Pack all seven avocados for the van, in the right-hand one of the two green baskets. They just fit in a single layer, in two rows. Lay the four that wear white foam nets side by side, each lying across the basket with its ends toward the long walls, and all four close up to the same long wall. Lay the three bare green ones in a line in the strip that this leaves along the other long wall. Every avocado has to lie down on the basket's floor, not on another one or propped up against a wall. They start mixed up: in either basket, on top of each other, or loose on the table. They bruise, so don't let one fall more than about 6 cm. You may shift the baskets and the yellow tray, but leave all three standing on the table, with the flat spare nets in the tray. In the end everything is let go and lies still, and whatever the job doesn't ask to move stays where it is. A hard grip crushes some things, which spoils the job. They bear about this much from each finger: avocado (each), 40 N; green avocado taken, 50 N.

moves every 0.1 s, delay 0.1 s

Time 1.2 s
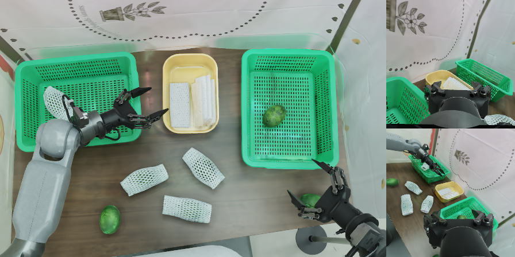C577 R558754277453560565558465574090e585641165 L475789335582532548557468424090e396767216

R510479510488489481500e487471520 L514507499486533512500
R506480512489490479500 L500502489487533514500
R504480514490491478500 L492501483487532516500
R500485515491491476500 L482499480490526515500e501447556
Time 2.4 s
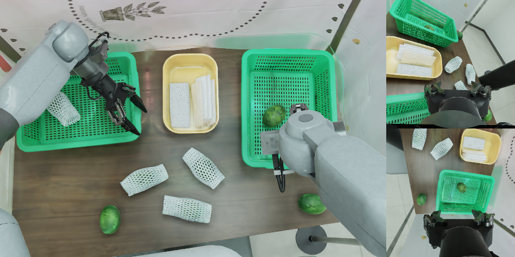C577 R560748302519596522482481597090e567608232 L462786316556566449488446417090e392705281

R497566533486478499500 L452502485501516512500
R501569532486482502500 L442504491503517513500
R502570531485484504500 L435505495504519513500
R502570531485484505500 L430508506509522511500
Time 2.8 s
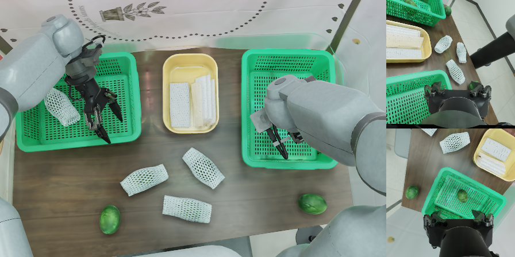C577 R558773317516598510453499588090e561620268 L443787311532574441476445420090e399685286

R502569531486485505500 L429512515514524509500
R502564526488488505500 L438516527521523504500
R503559523489490505500 L445518534525523499500
R503543514493493503500 L455518534526521498500e469480483
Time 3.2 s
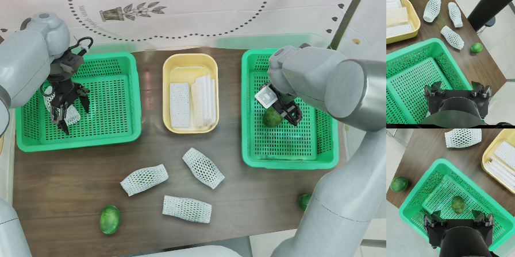C577 R558798329507600493435510576090e560641290 L416794319506590456453464419090e399676286

R503529508497497501500 L463519532526519498500e466486480
R500513502 L477519527523516496500
R500505501 L483518522519513497500
L488516512512508499500
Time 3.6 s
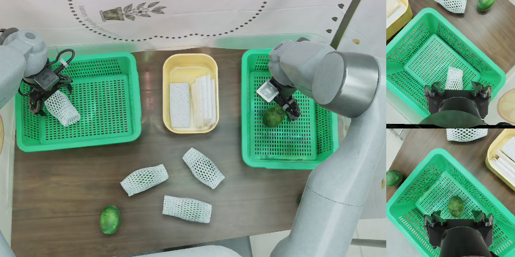C577 R559808332506599489432512572090e559651297 L401802333501600491432494427090e389670279

L493514505507504500500
L497508502503502500500
L498504498
L499501499
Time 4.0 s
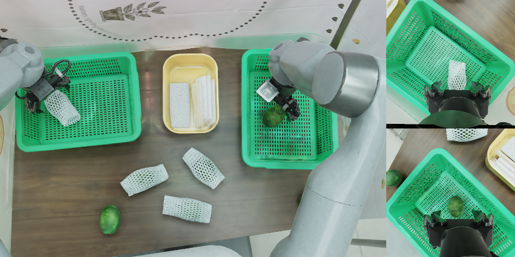C577 R559808332506599489432512572090e559652297 L398807335502600501428502431090e386671278

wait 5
R502506501500501500493
R503511501500502500493
R504521500500503500495
R504527499
